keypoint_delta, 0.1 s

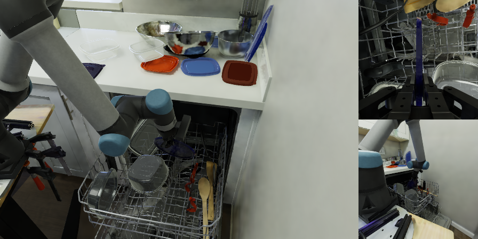R -35 668 658, 10 94 33, -31 35 -88, 8. Camera 521, 0 65 76, 100 1 0

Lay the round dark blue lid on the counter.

R496478493497503492502497507
